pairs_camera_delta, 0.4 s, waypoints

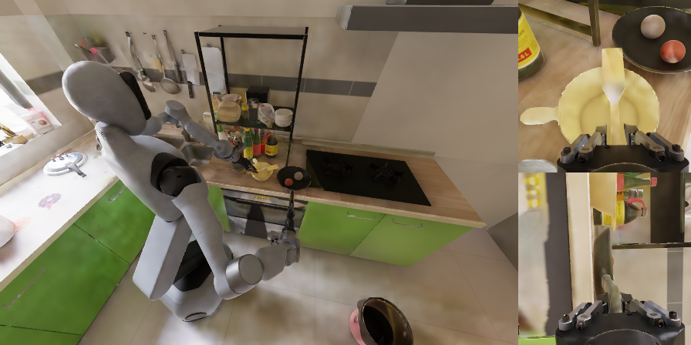R 187 168 1016, 21 -71 67, -1 -69 -73, 16. L -18 -9 1159, 60 42 68, 32 66 -68, 24. Camera 861, 0 -72 -69

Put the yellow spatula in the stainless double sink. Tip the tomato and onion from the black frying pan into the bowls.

R: position x=-3 y=-7 z=-7 grip=-16 | L: position x=-7 y=-12 z=-11 rotation rx=-0.1 ry=+1.5 rz=+1.5 grip=-24
